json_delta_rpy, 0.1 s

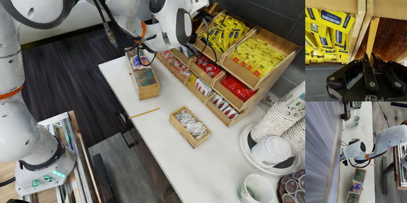R 794 170 363, 87 25 -42, -27 96 0, 11. Camera 226 -392 708, 29 55 -78, 88 -47 0

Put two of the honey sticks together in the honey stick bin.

{"arm": {"position": {"x": -0.2, "y": 0.3, "z": 0.1}, "grip": 0.00}}
